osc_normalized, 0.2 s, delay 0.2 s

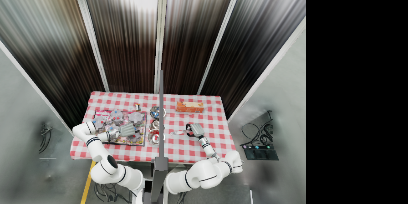R 414 -227 75, 7 74 -67, 89 26 37, 24, tips -22 99 110, -39 120 135, -35 88 77, -47 85 61, -66 89 51. L 360 189 107, 23 -14 -96, 24 -95 19, 97, tips 9 74 136, 22 157 141, 29 86 94, 42 85 73, 60 88 60. Camera -195 20 1352, 56 2 -83, 7 -100 2

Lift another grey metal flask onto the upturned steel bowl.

[0.000, 0.000, 0.000, 0.000, 0.000, 0.000, 1.00, 0.000, 0.000, 0.000, 0.000, 0.000, 0.000, 0.000, 0.000, 0.000, 0.000, 0.000, 0.000, 0.000, 0.000, 0.000, 0.001, -0.003, -0.084, 0.000, 0.000, 0.000, -1.00, 0.000, 0.000, 0.000, 0.000, 0.000, 0.000, 0.000, 0.000, 0.000, 0.000, 0.000, 0.000, 0.000, 0.000, 0.000]
